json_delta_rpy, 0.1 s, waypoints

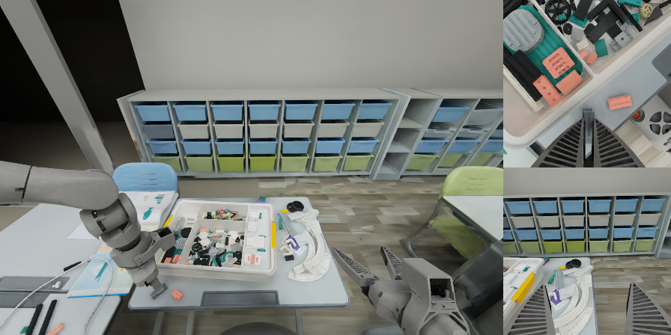R 334 -254 213, 92 1 -38, 2 -100 0, 119. L 323 325 34, 1 -1 -100, -68 -73 0, 10. Base. Camera 44 26 667, 84 1 -55, 1 -100 0

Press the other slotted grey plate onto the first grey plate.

{"right": {"position": {"x": 0.5, "y": 0.0, "z": -1.0}, "rotation": {"roll": 0.0, "pitch": 0.1, "yaw": 0.0}}, "left": {"position": {"x": 0.1, "y": 1.3, "z": -0.1}, "rotation": {"roll": 0.3, "pitch": 0.7, "yaw": 0.0}, "grip": 0.05}}
